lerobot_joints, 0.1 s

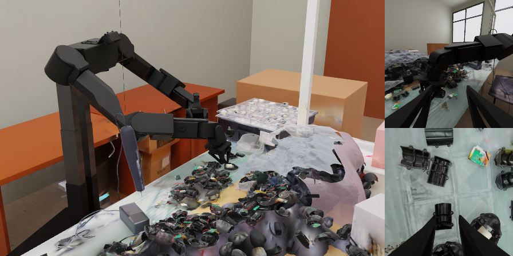R joints -52 -6 50 -39 -24 29 59, 562 78 17, 23 27 -94, 90 -43 10, 34. L joints 23 -51 -47 84 40 -39 34, 412 180 161, 41 -89 18, -91 -42 0, 54. Camera 1032 -1606 804, -32 88 -34, 94 34 0
{"right_j1.pos": -52.0, "right_j2.pos": -5.6, "right_j3.pos": 50.1, "right_j4.pos": -39.2, "right_j5.pos": -24.3, "right_j6.pos": 29.2, "right_j7.pos": 58.5, "right_grip.pos": 34, "left_j1.pos": 23.4, "left_j2.pos": -50.7, "left_j3.pos": -46.9, "left_j4.pos": 84.1, "left_j5.pos": 39.6, "left_j6.pos": -39.2, "left_j7.pos": 33.5, "left_grip.pos": 54}

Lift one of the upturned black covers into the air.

{"right_j1.pos": -52.1, "right_j2.pos": -6.3, "right_j3.pos": 50.5, "right_j4.pos": -39.2, "right_j5.pos": -24.1, "right_j6.pos": 29.6, "right_j7.pos": 58.5, "right_grip.pos": 35, "left_j1.pos": 23.4, "left_j2.pos": -50.7, "left_j3.pos": -46.9, "left_j4.pos": 84.1, "left_j5.pos": 39.6, "left_j6.pos": -39.2, "left_j7.pos": 33.5, "left_grip.pos": 54}
